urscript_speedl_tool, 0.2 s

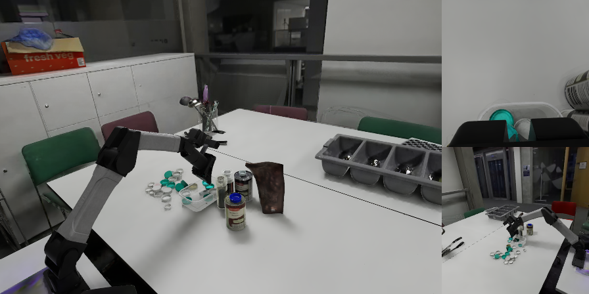R -87 586 939, 47 78 41, 72 -7 -69, 2. Camera 640, -2 41 91, 100 6 0

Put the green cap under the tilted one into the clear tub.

speedl(in_tool([-0.023, 0.000, 0.025, 0.00, -0.01, 0.00]), a=5)
rq_move(255)
